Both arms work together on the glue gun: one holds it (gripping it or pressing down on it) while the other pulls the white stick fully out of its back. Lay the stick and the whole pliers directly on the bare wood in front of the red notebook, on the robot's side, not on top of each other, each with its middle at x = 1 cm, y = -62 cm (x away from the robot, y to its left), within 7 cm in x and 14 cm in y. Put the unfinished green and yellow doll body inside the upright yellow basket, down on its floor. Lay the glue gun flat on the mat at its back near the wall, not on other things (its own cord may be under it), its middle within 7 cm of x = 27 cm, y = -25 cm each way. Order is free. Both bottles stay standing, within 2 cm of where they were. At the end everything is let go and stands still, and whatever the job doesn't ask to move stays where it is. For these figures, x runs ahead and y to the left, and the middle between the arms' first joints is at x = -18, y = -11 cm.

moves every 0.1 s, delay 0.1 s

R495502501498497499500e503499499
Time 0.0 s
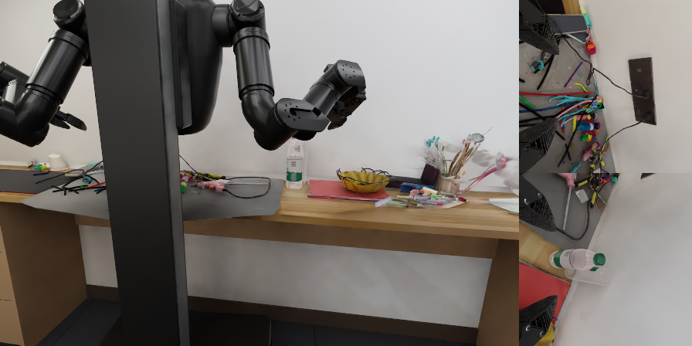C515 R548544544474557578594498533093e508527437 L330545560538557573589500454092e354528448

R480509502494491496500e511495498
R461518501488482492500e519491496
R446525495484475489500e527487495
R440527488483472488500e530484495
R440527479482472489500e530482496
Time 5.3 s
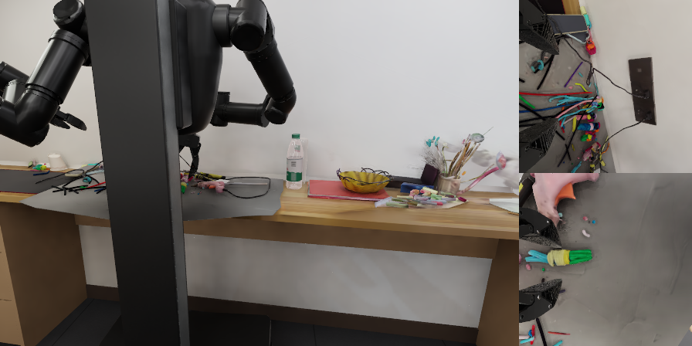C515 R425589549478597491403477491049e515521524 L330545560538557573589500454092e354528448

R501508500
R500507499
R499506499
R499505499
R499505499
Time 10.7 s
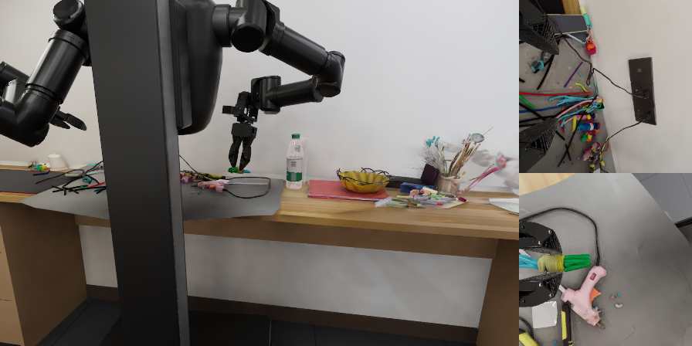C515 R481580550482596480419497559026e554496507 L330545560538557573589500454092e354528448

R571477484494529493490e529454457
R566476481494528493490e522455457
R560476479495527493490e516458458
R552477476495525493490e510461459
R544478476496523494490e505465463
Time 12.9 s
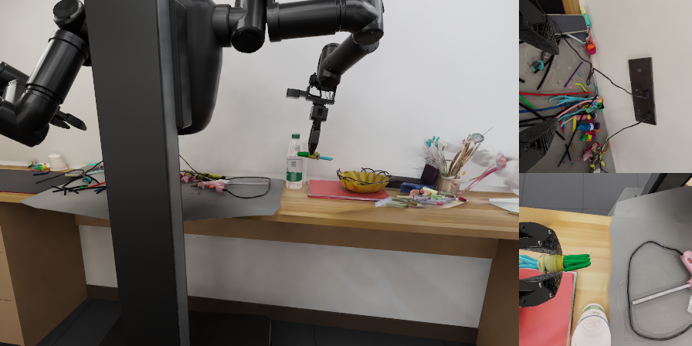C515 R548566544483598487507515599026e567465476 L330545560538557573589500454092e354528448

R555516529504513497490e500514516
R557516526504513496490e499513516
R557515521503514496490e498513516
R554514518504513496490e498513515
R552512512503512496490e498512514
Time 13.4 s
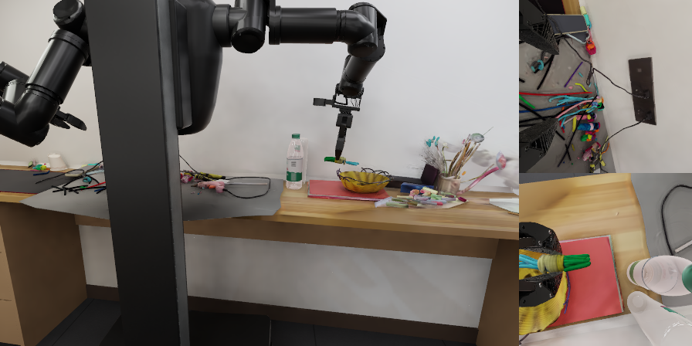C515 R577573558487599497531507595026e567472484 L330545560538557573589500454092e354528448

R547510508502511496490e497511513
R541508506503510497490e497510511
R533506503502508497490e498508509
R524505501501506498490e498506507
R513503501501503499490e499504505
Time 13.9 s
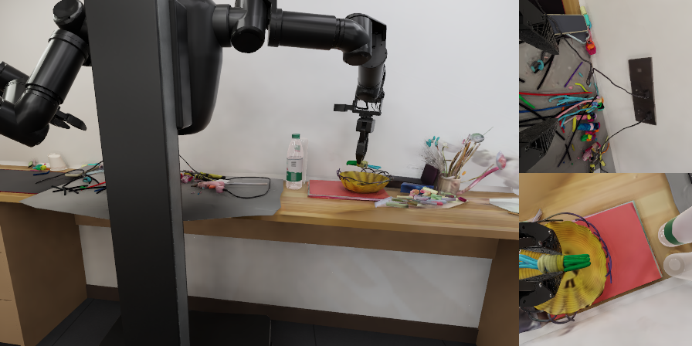C515 R598577561493600503548501588026e566476489 L330545560538557573589500454092e354528448

R505501501e499501502
hold
hold
hold
hold
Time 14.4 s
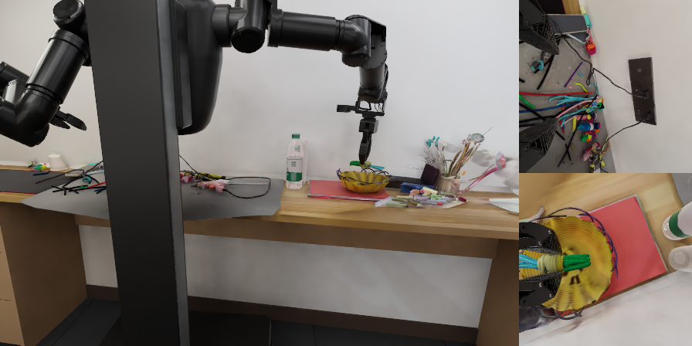C515 R600578561494600504549500587026e565477490 L330545560538557573589500454092e354528448

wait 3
R500506500
R499512500
R498516499
R498516499
R499515499
R499513498
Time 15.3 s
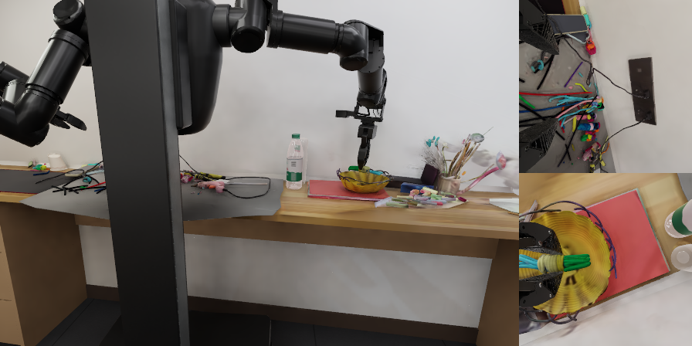C515 R600583562494600504549499587026e565480492 L330545560538557573589500454092e354528448

R499512498
R499511499
R499510499
R500509499
R500508498
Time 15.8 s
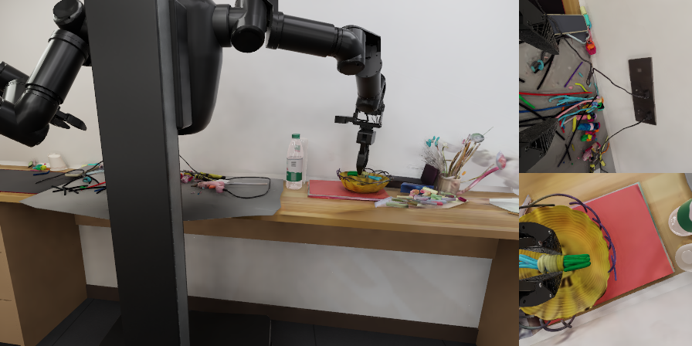C515 R599589562494600504549499587026e563483495 L330545560538557573589500454092e354528448

R499508498
R499507498
R499506499
R500506499
R500506499
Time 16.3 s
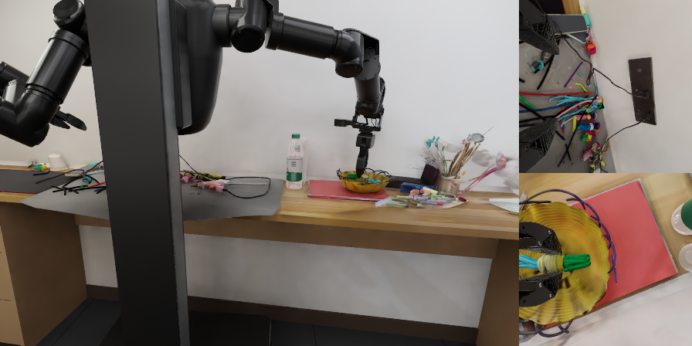C515 R599592562494600504549499587026e563484496 L330545560538557573589500454092e354528448

R500505498
R500505499
R500505499
R499505498
R500505498
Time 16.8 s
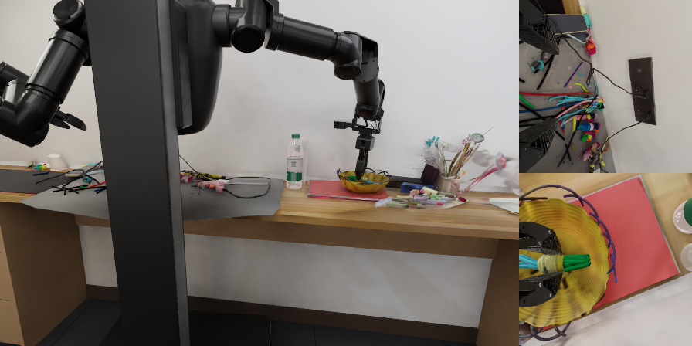C515 R599594562494600504549499587026e562486497 L330545560538557573589500454092e354528448

R500505498
R499505499
R500505499
R500505499
R500503498
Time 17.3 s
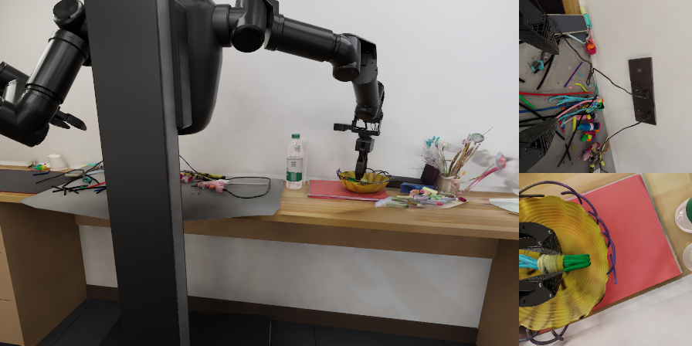C515 R598596562494600504549499587026e561487498 L330545560538557573589500454092e354528448

R500502498
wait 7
R500500500500500500521
R500500500500500500521
R500500500500500500518
R500500500500500500508
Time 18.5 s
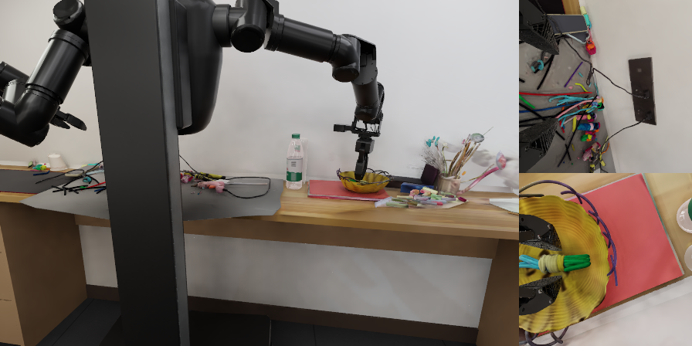C515 R598597562494600504549500587041e561487498 L330545560538557573589500454092e354528448

hold
hold
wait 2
R500494500
R500488500
R501483500
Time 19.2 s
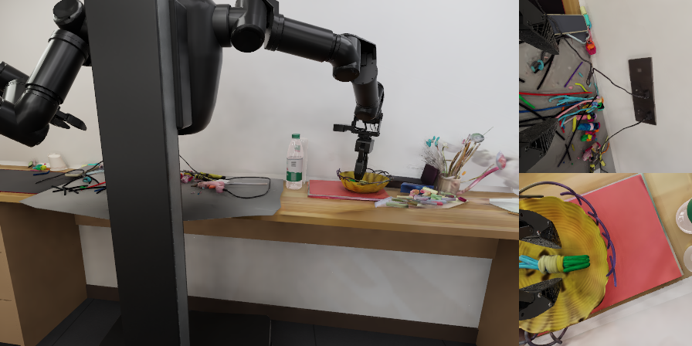C515 R598596562494600504549500587045e562487497 L330545560538557573589500454092e354528448

R501482501
R501483502
R501483502
R500483502
R500482502
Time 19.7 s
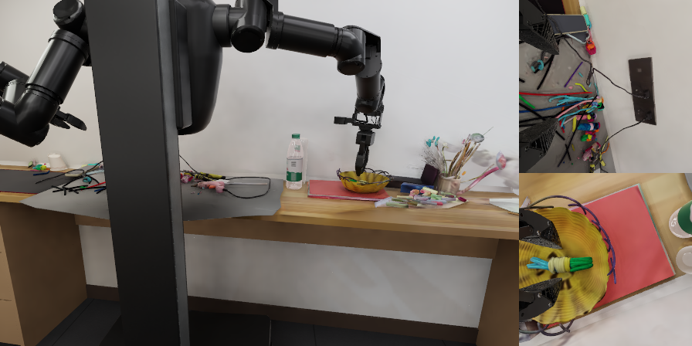C515 R598588561494600503549500587045e564482494 L330545560538557573589500454092e354528448

R501489502
R500489500
R498487497
R498484497
R497483497
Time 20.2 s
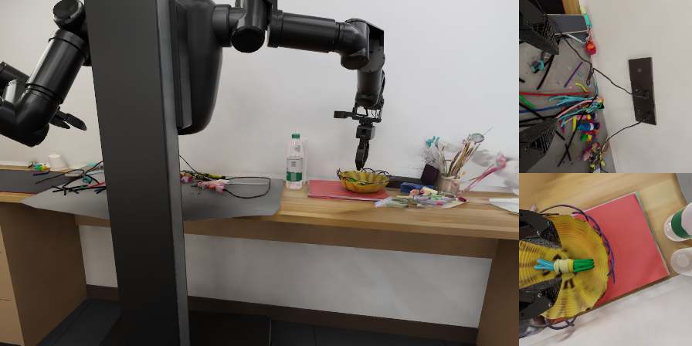C515 R598583560494600503549500587045e565478491 L330545560538557573589500454092e354528448

R497483497
R497484497
R497485497
R498490499
R499495501
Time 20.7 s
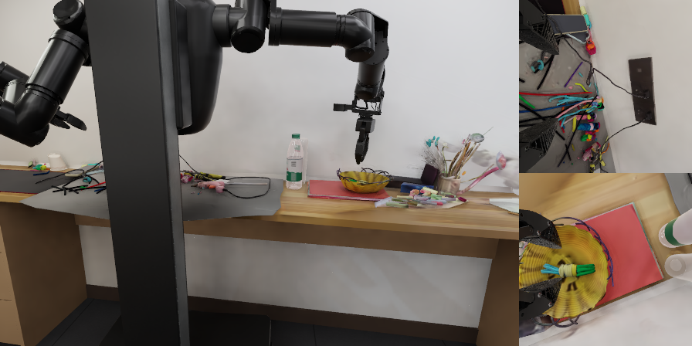C515 R596576558494600503549500587045e566474486 L330545560538557573589500454092e354528448

R499498502
R500498501
R501497501
R500497501
R500498501
hold
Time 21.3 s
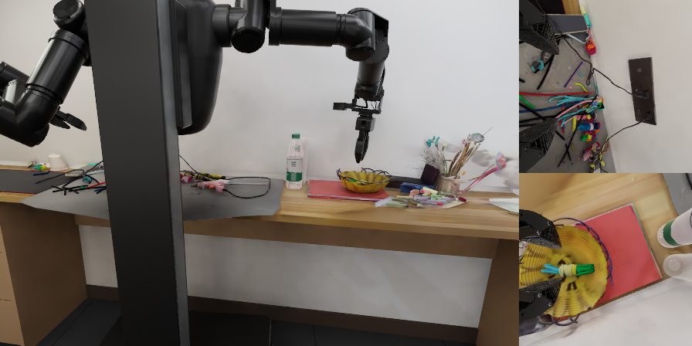C515 R596575558494600504549500587045e567474485 L330545560538557573589500454092e354528448

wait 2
R495500502e500500500
R482502507502503503500e500499498
R462504512505506507500e501497496
R445506510504509510500e501496494
R431508502501511512500e501495494
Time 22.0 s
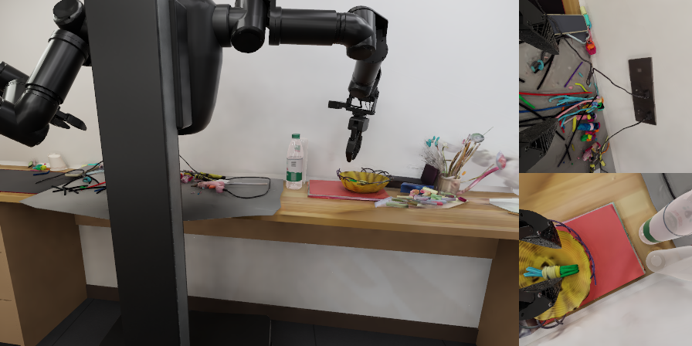C515 R585576563488599509556499583045e567473484 L330545560538557573589500454092e354528448

R421510490498511513500e501495493
R416510474494510513500e501494491
R416508457489509512500e501494491
R419506442485507510500e501494491
R428502435484504507500e500495492
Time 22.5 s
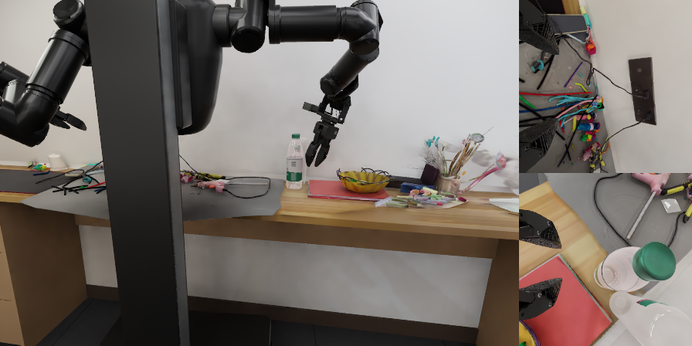C515 R545579551468595504570521568045e567470480 L330545560538557573589500454092e354528448

R440498435484501505500e500496493
R457496447487499503500e500497495
R475497467493499502500e500498496
R491499487e500499497
R500500496
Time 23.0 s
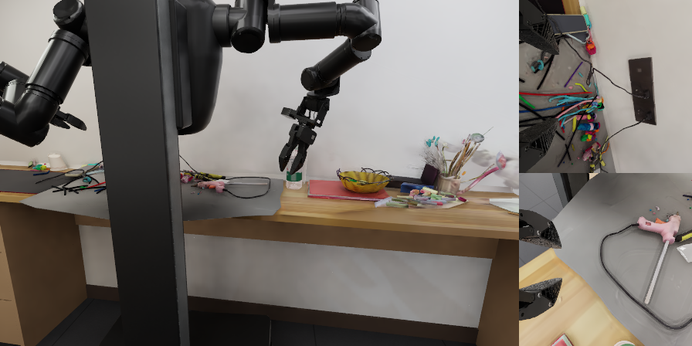C515 R522578527461591486570540560045e567468478 L330545560538557573589500454092e354528448

hold
hold
hold
hold
hold
hold
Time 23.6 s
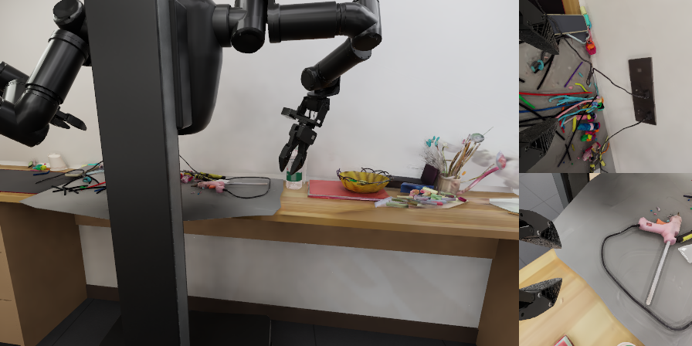C515 R522578526461591485570540560045e567468478 L330545560538557573589500454092e354528448

hold
R496502504e500503504
R486507514502499500500e499510513
R470513527505497501500e498518524
R456516537507496502500e495524535
R444517544509495502500e490528544
R434515549510493501500e484529553
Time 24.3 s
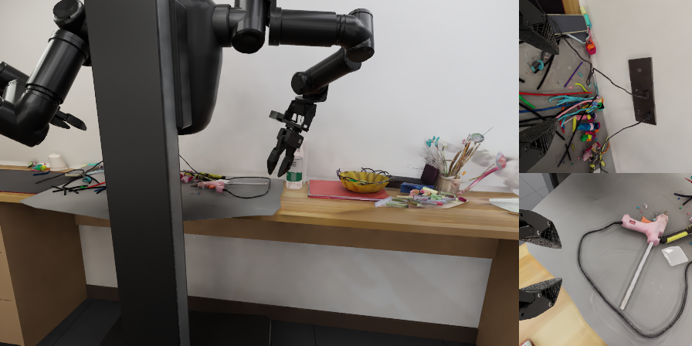C515 R509584538461592491567535565045e565476489 L330545560538557573589500454092e354528448

R426512549511492500500e477527559
R422507546511492499500e470523561
R423503540511492498500e464518560
R426499535511491497500e459513557
R432497529511492496500e457507551
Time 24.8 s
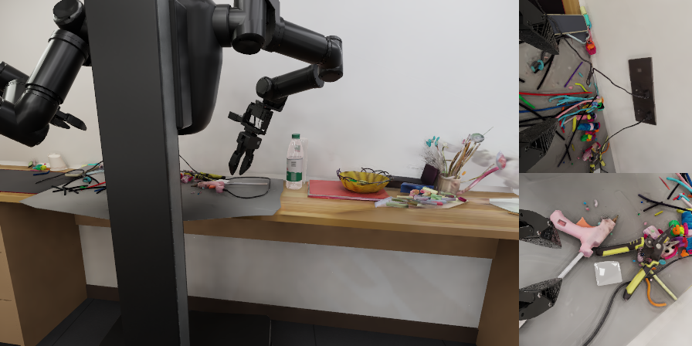C515 R472589562464593505559518579045e552487517 L330545560538557573589500454092e354528448

R440494523510493495500e458503543
R452494515509493496500e463500534
R464494510507494497500e471498524
R480497505504497498500e482499514
R492499503e492500506
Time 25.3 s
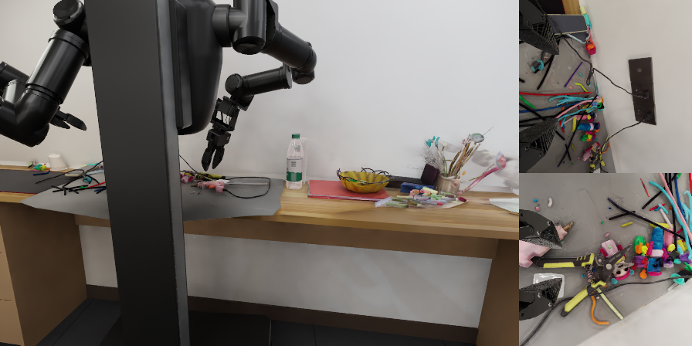C515 R447586571470594517550501587045e534489536 L330545560538557573589500454092e354528448

R499501501
hold
R498499500
R498499500
hold
hold
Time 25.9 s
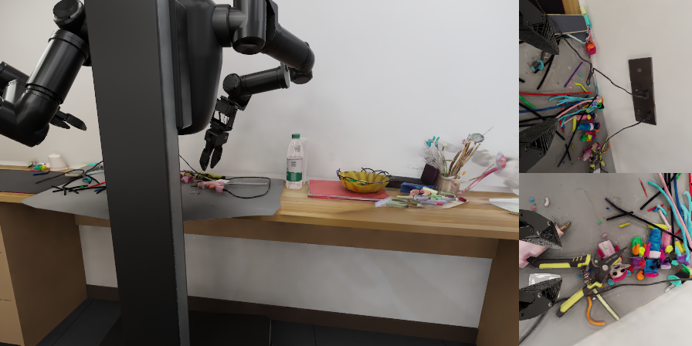C515 R446586571470594517549500587045e533489537 L330545560538557573589500454092e354528448

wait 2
R498505501
R497509502
R497511501
R497511500
R497510500
R498509499
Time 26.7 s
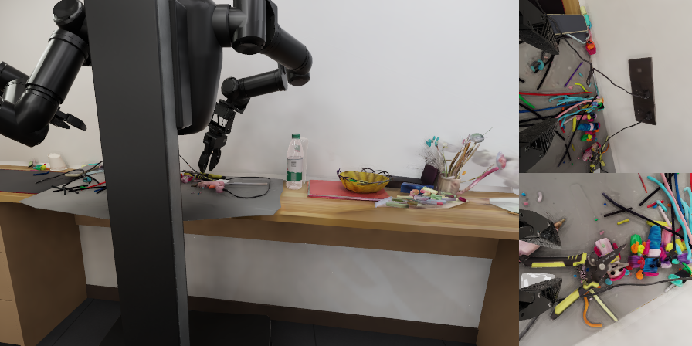C515 R444590573470594518550499587045e531490538 L330545560538557573589500454092e354528448

R499507499
R499507499
R499507499
R498507499
R498506499
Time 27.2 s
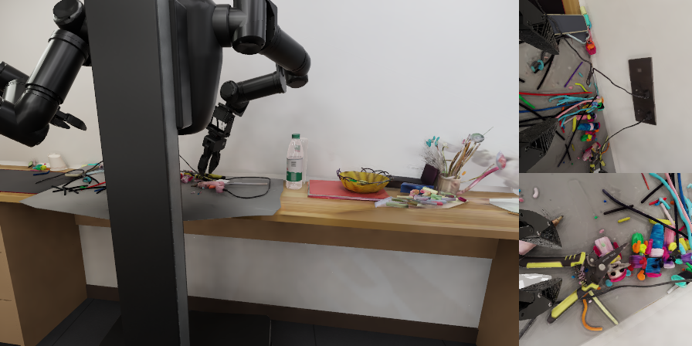C515 R444593574470594518550499587045e529492538 L330545560538557573589500454092e354528448

R499505499
R499505499
R499505499
R499505499
R499505499
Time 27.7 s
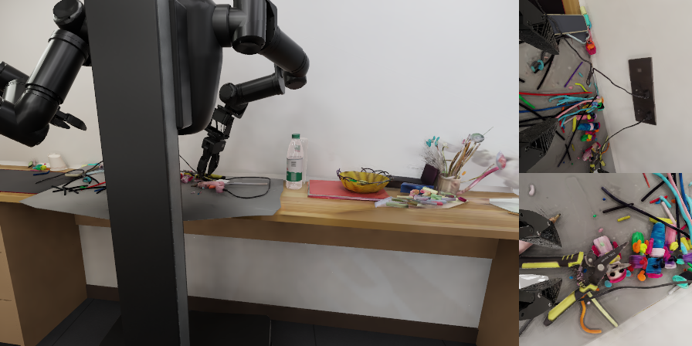C515 R443595574470594518550500587045e528493538 L330545560538557573589500454092e354528448

R499505499
R499506499
R499506499
R499505499
R499505499
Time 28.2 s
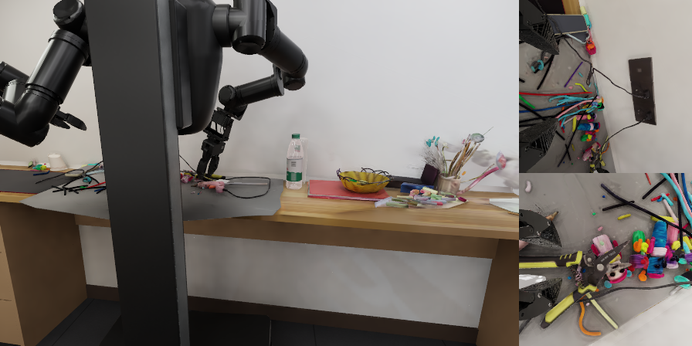C515 R442597574470594518550500587045e527494538 L330545560538557573589500454092e354528448

R500504499
R500503498
R500502498
R500501498
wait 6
R500500500500499499460
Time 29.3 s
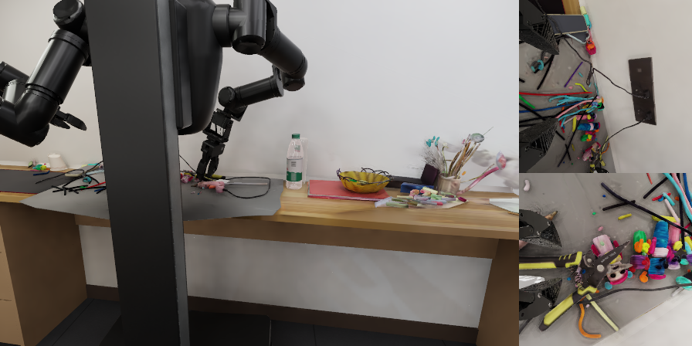C515 R442598574470594517550500587045e526494538 L330545560538557573589500454092e354528448

R500500500500499499460
R500500501500500500464
R501500502500500500478
R501500502500500500478
R501500501500500500478
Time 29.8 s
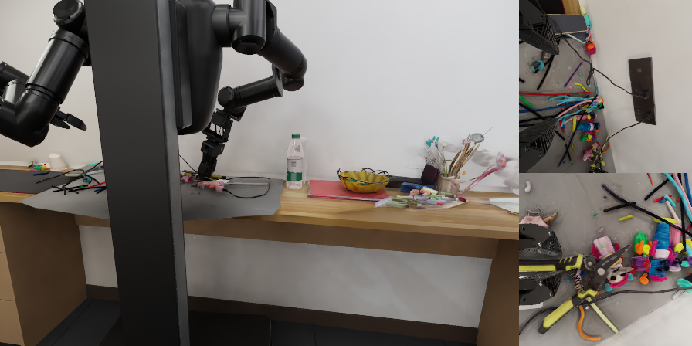C515 R442598574470594517549500587023e526494539 L330545560538557573589500454092e354528448

R500494501
R499488502
R498484503
R497482504
R498483504
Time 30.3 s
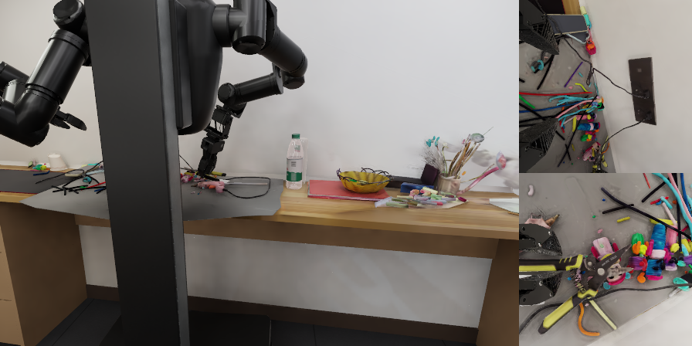C515 R442594574471594516549500587023e527492539 L330545560538557573589500454092e354528448

R498483504
R498483504
R498483504
R498488503
R499493502
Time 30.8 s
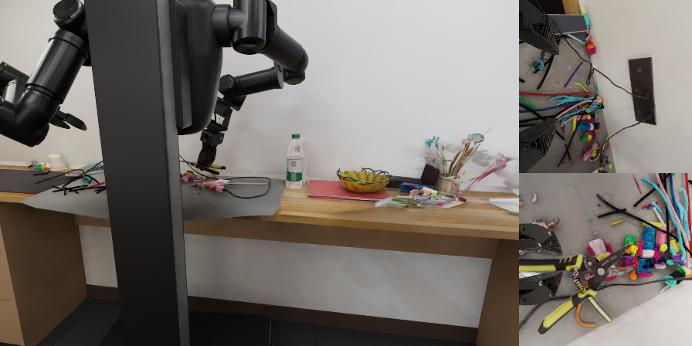C515 R442587575470594516549500587023e527489540 L330545560538557573589500454092e354528448

R499497501
R499498501
R499498501
R499498501
R499498501
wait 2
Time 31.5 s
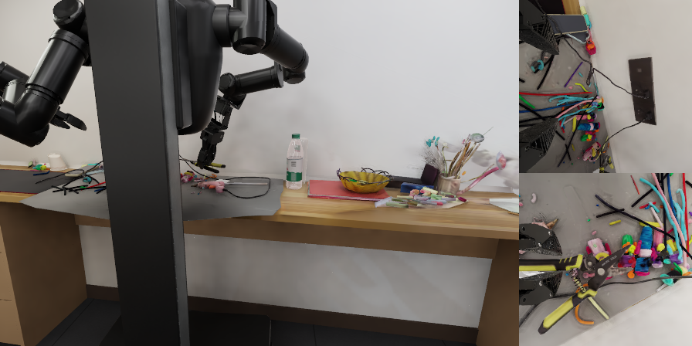C515 R441586576470594517549500587023e528488540 L330545560538557573589500454092e354528448

hold
R502500500e502500499
R511501502500500501490e510498495
R523502503501500502490e521496488
R536502503501500503490e531493481
R544502497500499503490e538491474
R551500493500498504490e541489467
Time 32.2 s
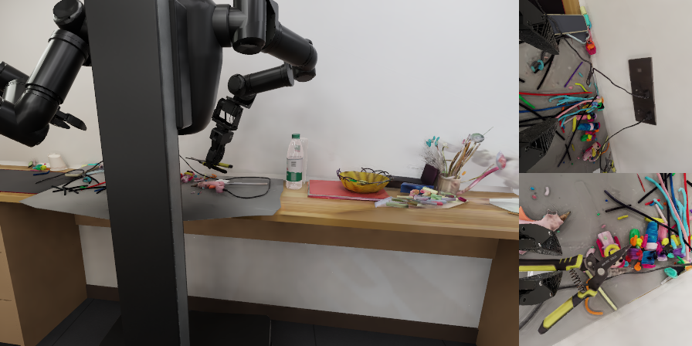C515 R452586577466593517548501588023e537486534 L330545560538557573589500454092e354528448

R553497485500497504490e544486459
R556494477499496504490e543485452
R553491467498494504490e540484446
R551489460498493503490e535483441
R546487452497492503490e529483438
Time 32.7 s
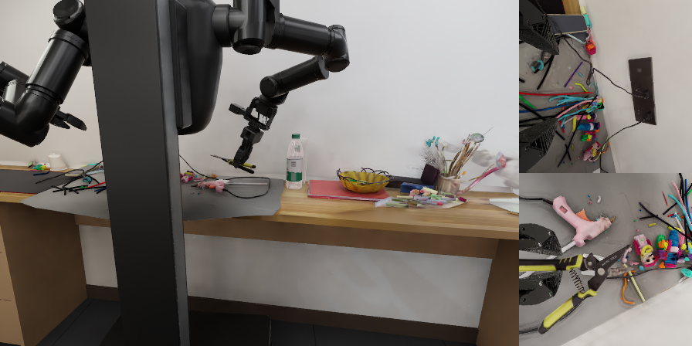C515 R479582566458590513540506591023e558479511 L330545560538557573589500454092e354528448

R541486447496492503490e522483438
R534486446496492502490e515484440
R527487447496492501490e509486444
R521488451496492501490e504488451
R516490458497494501490e501490459
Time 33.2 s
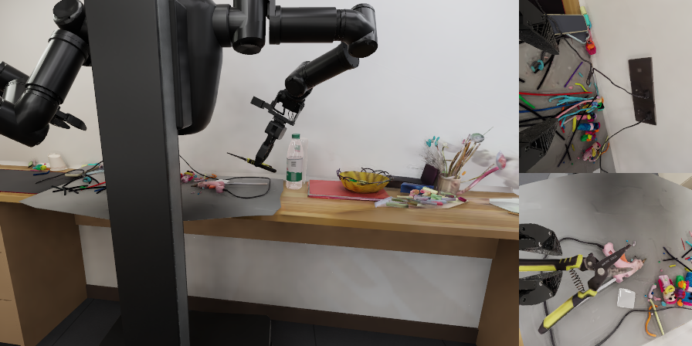C515 R497575540454589500525513596023e567471482 L330545560538557573589500454092e354528448

R510492469498496500490e499494469
R505495481498497500490e499498482
R501498493e499500494
R499500498
R499501498
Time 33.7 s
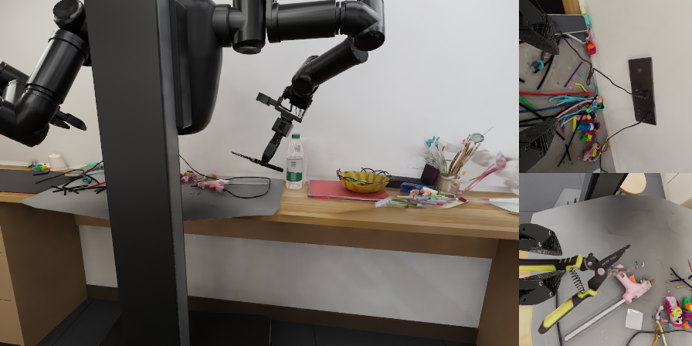C515 R501572529454589494519516597023e567469469 L330545560538557573589500454092e354528448

R499501498
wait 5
R511509501501503499490e499499495
R545530501504511495490e498494484
R592553489506519487490e496487471
R630561462505521480490e493478466
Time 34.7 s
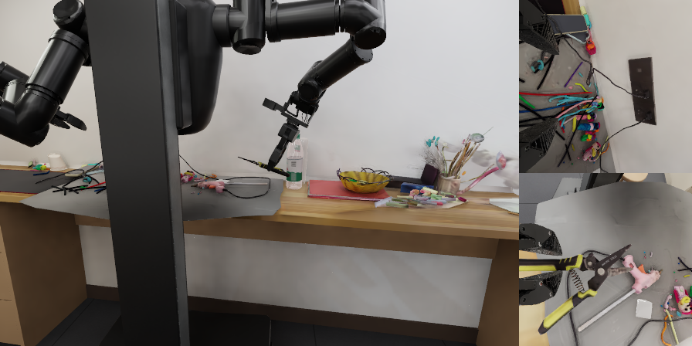C515 R513579530458591504529509595023e566467466 L330545560538557573589500454092e354528448

R642550434503518477490e491471469
R586526448499510485490e494481483
R568511449498506488490e495482489
R554503464502503490490e496485492
R542502468498504492490e497489494
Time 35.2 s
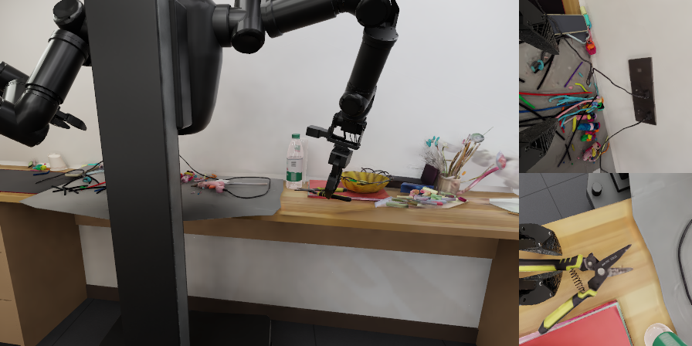C515 R563596509487598516548492587023e563458455 L330545560538557573589500454092e354528448

R507501492
hold
hold
hold
hold
hold
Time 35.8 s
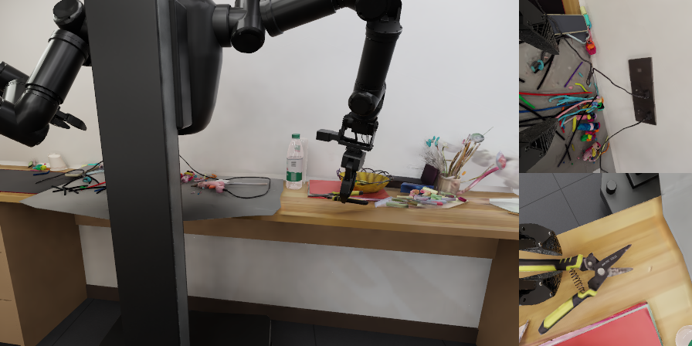C515 R569596504492598515550491586023e563456454 L330545560538557573589500454092e354528448

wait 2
R500503500
R500506500
R499508499
R499508498
R499507498
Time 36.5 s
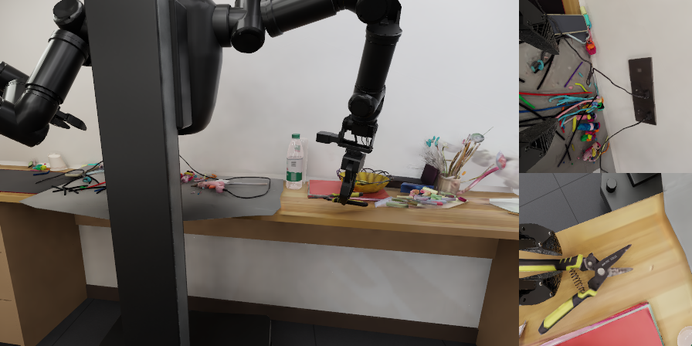C515 R569598504492598516549490586023e563457455 L330545560538557573589500454092e354528448

R500506499
R500506499
R500505499
R499505499
R499504499
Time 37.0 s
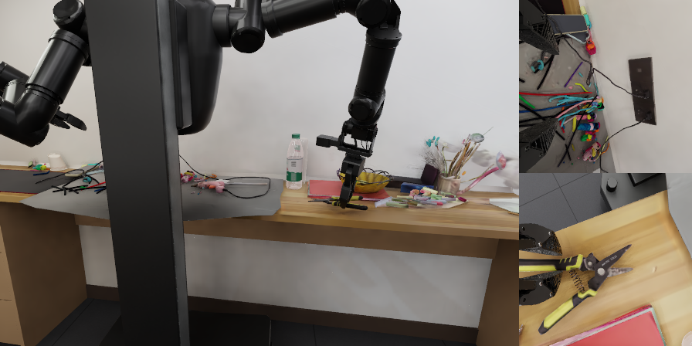C515 R569601504492598515549491586023e564459457 L330545560538557573589500454092e354528448

R500504499
R500504499
R500505499
R499505500
R500504500
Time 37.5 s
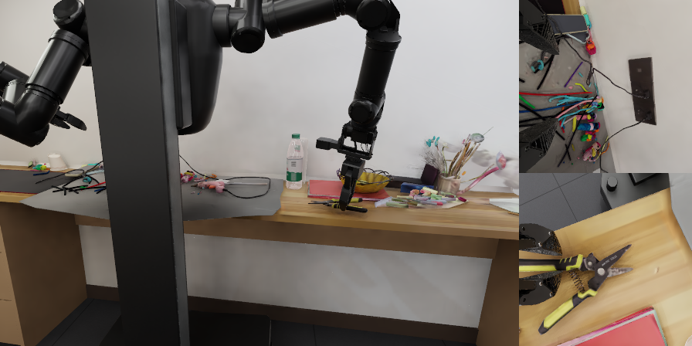C515 R569603504492598515549491586023e565460458 L330545560538557573589500454092e354528448

R500504499
R500504499
R499504499
R500502500
hold
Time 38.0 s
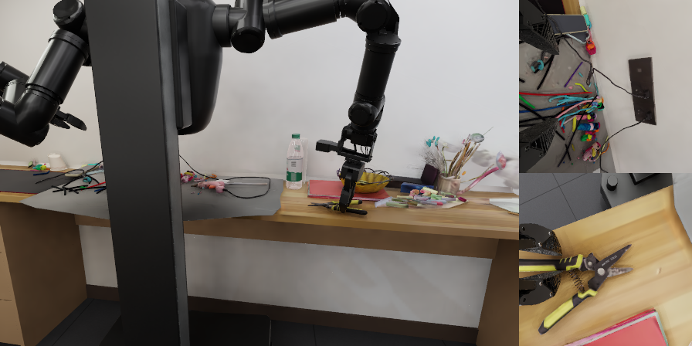C515 R569605504492598515549491586023e565461459 L330545560538557573589500454092e354528448

hold
hold
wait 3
R499500500500500500520
R500500500500500500520
R500500500500500500517
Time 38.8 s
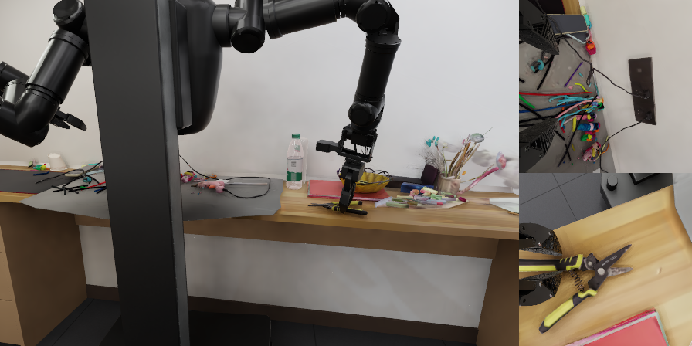C515 R569605504492598515550491586029e565461460 L330545560538557573589500454092e354528448

R500500499500500500507
hold
hold
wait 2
R500494500
R499488500
